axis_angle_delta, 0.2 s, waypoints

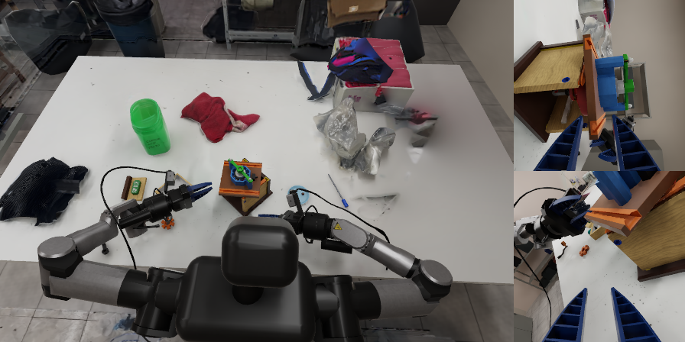R 293 -20 107, 24 94 -25, 64 -35 -68, 26. L 388 171 144, 50 -86 -6, -5 -9 99, 32. Camera -130 -32 1051, 55 3 -83, 5 -100 0

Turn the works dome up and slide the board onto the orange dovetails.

right position: 0.2 0.2 -0.1; rotation: -0.38 -0.83 0.42 1.0; gripper: 2.8
left position: -0.1 -0.3 -0.4; rotation: -0.91 0.42 0.04 1.4; gripper: 3.3
